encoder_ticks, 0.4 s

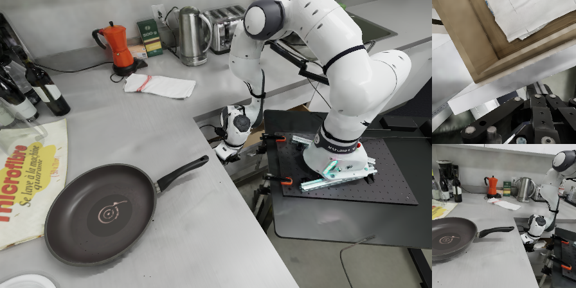R joints -47 65 14 -119 -145 161 11, 359 -134 173, 17 -11 -98, -98 -6 -16, 0. Camera 360 507 1100, 5 -64 -77, -100 -7 0
1518,2788,2208,694,396,3879,2175,0

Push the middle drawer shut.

1413,2827,2283,702,342,3708,2339,0
